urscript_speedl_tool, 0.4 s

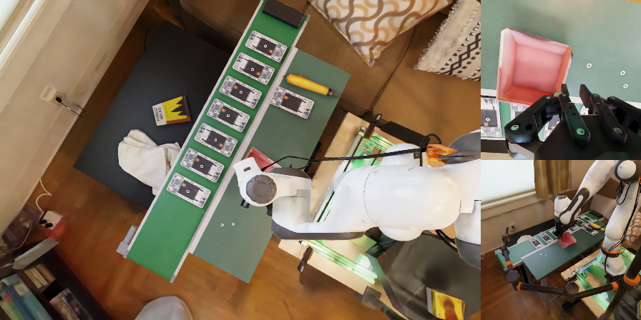R 36 997 -1, -3 100 0, -38 -1 -92, 27. Camera 1407, 0 100 10, 100 0 0

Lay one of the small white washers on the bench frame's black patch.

speedl(in_tool([-0.005, 0.115, 0.017, 0.00, -0.01, -0.01]), a=5)
rq_move(178)
